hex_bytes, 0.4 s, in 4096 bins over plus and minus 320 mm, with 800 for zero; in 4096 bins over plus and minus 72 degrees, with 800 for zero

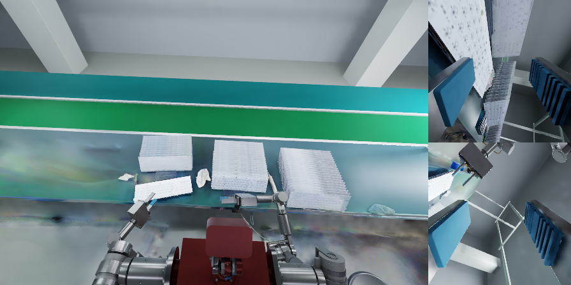R 75 938 420, -100 -6 -7, 9 -83 -55, 50. L -339 1072 489, 40 19 90, -5 -97 23, 49. Camera 1178, 2 75 66, 100 -3 0

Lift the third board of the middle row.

7EE7AC7F887184D76A52A8057FC7FB800800800530
